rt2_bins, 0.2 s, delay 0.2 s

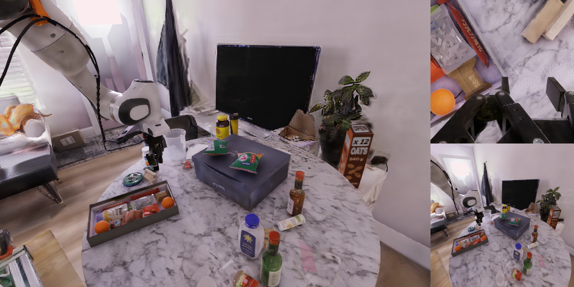R 538 247 112, -1 6 -100, 81 58 3, 48. Camera 150 -427 588, 66 59 -47, 64 -76 -6

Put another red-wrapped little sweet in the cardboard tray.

0 169 138 123 131 128 96 117
